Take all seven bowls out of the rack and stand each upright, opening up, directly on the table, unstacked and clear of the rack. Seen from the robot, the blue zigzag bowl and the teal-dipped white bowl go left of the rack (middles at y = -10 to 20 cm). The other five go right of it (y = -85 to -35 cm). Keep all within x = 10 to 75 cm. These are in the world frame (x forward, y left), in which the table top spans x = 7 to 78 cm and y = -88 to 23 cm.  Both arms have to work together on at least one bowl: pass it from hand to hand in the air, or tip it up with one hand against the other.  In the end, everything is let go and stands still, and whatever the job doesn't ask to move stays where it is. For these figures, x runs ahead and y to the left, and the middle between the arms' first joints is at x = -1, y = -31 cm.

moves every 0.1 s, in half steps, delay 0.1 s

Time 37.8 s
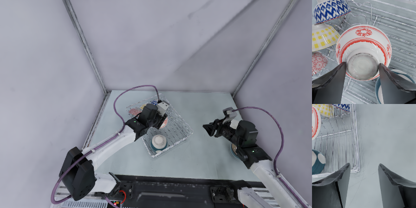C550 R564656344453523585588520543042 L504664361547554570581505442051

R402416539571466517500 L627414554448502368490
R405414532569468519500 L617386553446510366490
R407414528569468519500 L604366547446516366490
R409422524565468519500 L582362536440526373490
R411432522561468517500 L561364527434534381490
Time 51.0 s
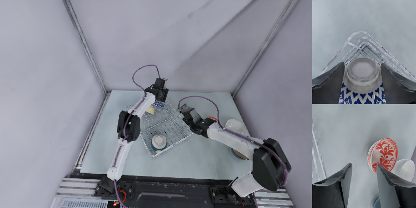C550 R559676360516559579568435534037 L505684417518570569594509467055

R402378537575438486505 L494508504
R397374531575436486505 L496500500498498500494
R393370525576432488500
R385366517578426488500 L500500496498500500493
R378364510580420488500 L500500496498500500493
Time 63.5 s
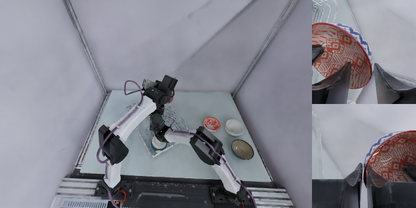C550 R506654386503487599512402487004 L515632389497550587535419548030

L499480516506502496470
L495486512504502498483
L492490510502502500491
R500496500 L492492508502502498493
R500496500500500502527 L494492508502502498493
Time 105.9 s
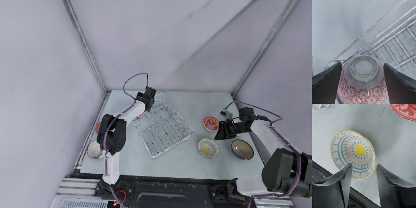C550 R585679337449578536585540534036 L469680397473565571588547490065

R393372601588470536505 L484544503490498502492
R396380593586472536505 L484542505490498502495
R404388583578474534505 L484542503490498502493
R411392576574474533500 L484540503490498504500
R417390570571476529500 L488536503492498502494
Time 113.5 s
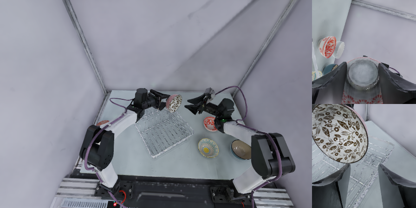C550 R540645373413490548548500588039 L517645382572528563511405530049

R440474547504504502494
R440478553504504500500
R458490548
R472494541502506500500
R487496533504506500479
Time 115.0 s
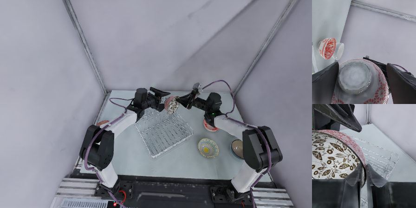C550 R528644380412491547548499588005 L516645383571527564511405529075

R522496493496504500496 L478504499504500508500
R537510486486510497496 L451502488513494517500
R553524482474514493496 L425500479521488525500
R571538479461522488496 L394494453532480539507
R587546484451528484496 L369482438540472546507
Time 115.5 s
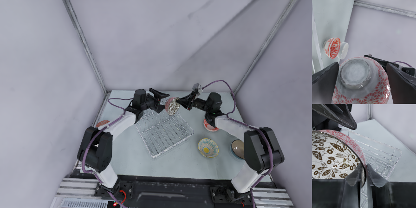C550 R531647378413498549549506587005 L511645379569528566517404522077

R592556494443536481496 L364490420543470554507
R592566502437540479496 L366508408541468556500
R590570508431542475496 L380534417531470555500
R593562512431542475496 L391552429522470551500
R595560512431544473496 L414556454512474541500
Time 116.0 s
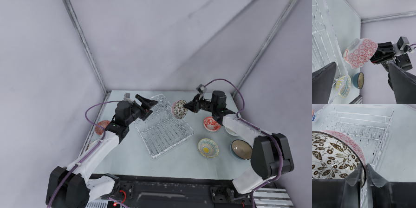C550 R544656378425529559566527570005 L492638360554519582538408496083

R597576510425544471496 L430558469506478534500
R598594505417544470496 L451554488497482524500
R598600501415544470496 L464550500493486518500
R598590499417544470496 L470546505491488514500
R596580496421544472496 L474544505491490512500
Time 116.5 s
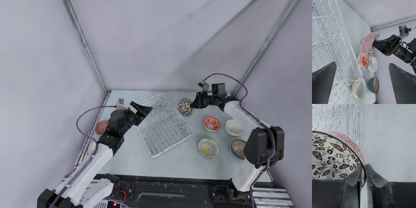C550 R558666384446564555584536540005 L486640356547518586547412493083

R586574500429542475496 L476542505490490510500
R580572502435540479496 L476542505490490510500
R566584503445538483496 L480536503490492508500
R554594503451534486496 L488524501494496506500
R540608490459530490496 L494510500
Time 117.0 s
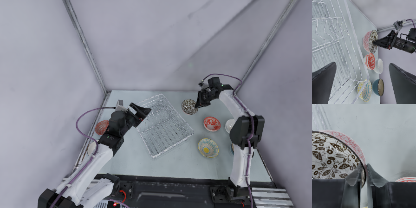C550 R568680391465585539594532514005 L483645356543523587551414498083

R529614487466524492496
R525600481474520495496
R521588479478516497496
R517570481484514499496
R515550485490512498496 L502496500
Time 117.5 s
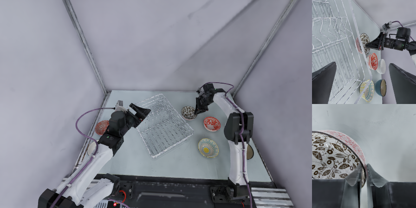C550 R570697389471592528596529503005 L483646356542524587552415499083

R516532489492510500496 L502496500
R516520491494510500496
R516514493494510500496
R514514491494510500496
R514514491494510500496
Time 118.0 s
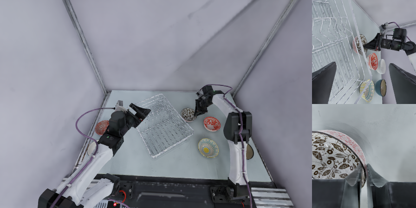C550 R570699389472592528596529502005 L483646356542524587552415499083

R514514491494510500496
R514512491494508500496
R512508491496506500496
R510508494
R508508494
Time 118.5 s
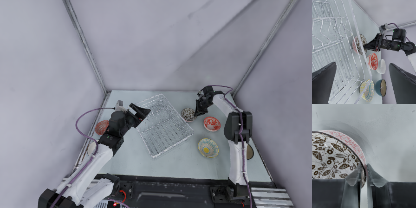C550 R571700389471592527595531498005 L483646356542524587552415499083

R506506494
R506506494498498494496
R506506494498498494496
R504504496498498496528
R500502498500500498528
R500502496498500500524
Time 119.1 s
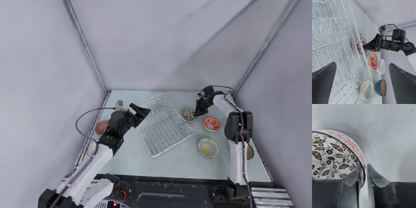C550 R571700389472592527595530497029 L483646356542524588552414498083

R496498492
R497480488496498502500
R501468480494498502500
R505432476494498502523
R509400472496498504523
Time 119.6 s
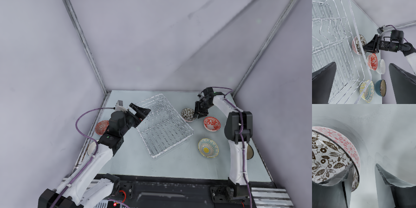C550 R572702385473594523596529495037 L483646356542524588552414498083

R509350480504498504540
R505314486514498505531
R496306492520496505523
R489316488522496505506
R485358485516494505500
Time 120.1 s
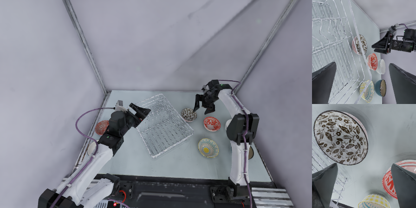C550 R574678386473591530595530496083 L483646356542524588552414498083

R485398481510494506500
R487436479504494504500
R487456481502496504500
R487464485502496504500
R487464489504496504500
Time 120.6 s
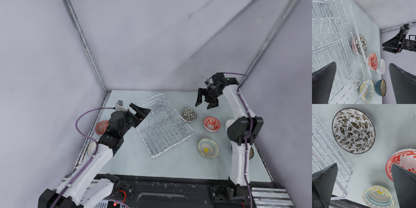C550 R574670385473591532595530496083 L483646356542524587552414498083

R488464491506496504500
R488464493506496504500
R488464495506496504500
R488466497506496504500
R490474496506496504500
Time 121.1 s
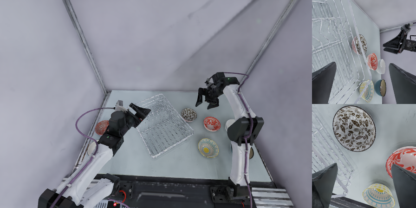C550 R573667385473590533595530497083 L483646356542524587552414498083

R492488496
R496500496
R498512500
R500520500
R502520502
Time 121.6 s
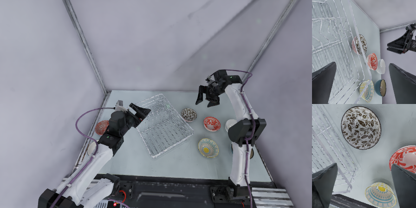C550 R572663384471589536595532499083 L483646356542524587552414498083

R502518502
R500512504
R500510504
R500510504
R500508506
R500506506
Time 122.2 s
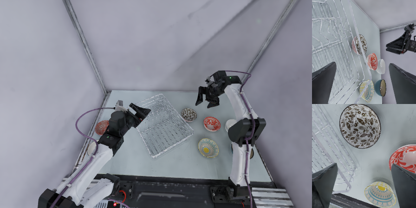C550 R572664384471589534595532499083 L483646356542524587552414498083

R500506506
R500506506
R500506504
R500506502
R500506502
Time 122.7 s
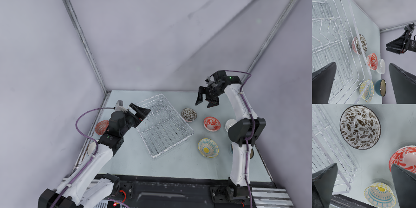C550 R572664384471589535595532499083 L483646356542524587552414498083

R502504500
hold
hold
hold
hold
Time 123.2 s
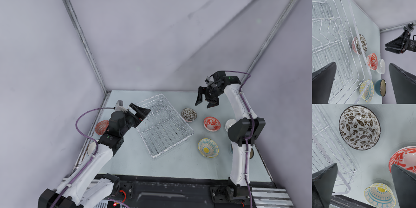C550 R572665384471589534595532499083 L483646356542524587552414498083

hold
hold
hold
hold
hold
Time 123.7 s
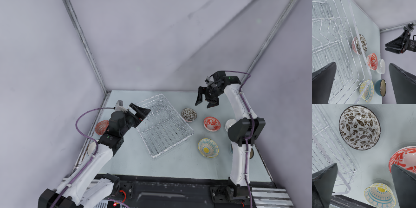C550 R572665384471589534595532499083 L483646356542524587552414498083

hold
hold
hold
hold
hold
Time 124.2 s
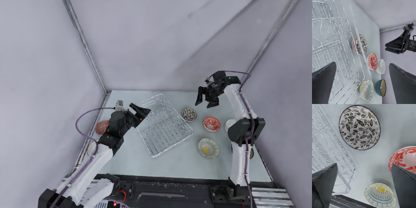C550 R572665384471589534595532499083 L483646356542524587552414498083

done
